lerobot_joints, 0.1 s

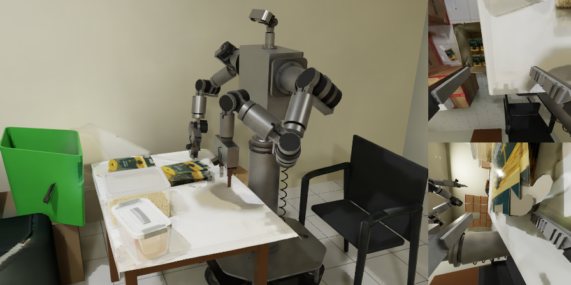R joints 128 -45 -28 67 28 56 -90, 267 -264 66, 18 95 -26, 11 -28 -95, 78. L joints -127 -59 133 -115 -52 115 -54, 383 432 251, 2 -1 -100, -4 -100 1, 78. Camera 905 1739 908, -32 -88 -34, -94 34 0
{"right_j1.pos": 127.7, "right_j2.pos": -44.5, "right_j3.pos": -27.5, "right_j4.pos": 67.2, "right_j5.pos": 28.1, "right_j6.pos": 56.1, "right_j7.pos": -90.4, "right_grip.pos": 100, "left_j1.pos": -127.1, "left_j2.pos": -59.4, "left_j3.pos": 132.8, "left_j4.pos": -115.3, "left_j5.pos": -51.8, "left_j6.pos": 115.3, "left_j7.pos": -54.0, "left_grip.pos": 100}

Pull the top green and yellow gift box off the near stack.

{"right_j1.pos": 127.5, "right_j2.pos": -44.8, "right_j3.pos": -27.6, "right_j4.pos": 66.8, "right_j5.pos": 28.2, "right_j6.pos": 56.7, "right_j7.pos": -90.4, "right_grip.pos": 99, "left_j1.pos": -127.1, "left_j2.pos": -59.4, "left_j3.pos": 132.8, "left_j4.pos": -115.3, "left_j5.pos": -51.8, "left_j6.pos": 115.3, "left_j7.pos": -54.0, "left_grip.pos": 99}
